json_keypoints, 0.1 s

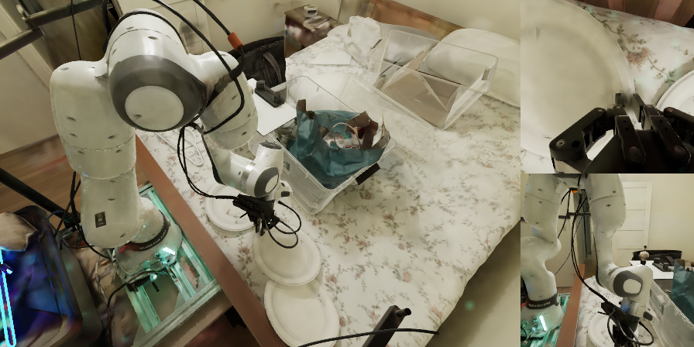R 297 -177 53, -34 -27 -90, -33 93 -16, 19. Camera 88 -426 901, 36 43 -83, 77 -64 0
{"arm": {"points": [337.8, -144.1, 160.9, 303.6, -194.6, 55.8, 290.9, -158.6, 49.7]}}

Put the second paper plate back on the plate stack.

{"arm": {"points": [337.2, -135.8, 171.4, 300.4, -182.7, 66.8, 293.9, -164.3, 62.8]}}
